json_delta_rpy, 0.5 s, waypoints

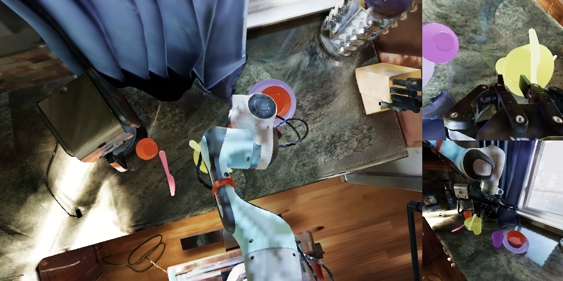R 522 -46 181, -12 23 -97, -48 84 26, 32. Camera 461 27 1300, 7 -2 -100, -24 -97 0

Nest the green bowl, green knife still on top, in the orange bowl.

{"arm": {"position": {"x": -1.4, "y": 10.5, "z": -52.7}, "rotation": {"roll": 0.1, "pitch": 0.1, "yaw": -0.1}, "grip": 0.36}}
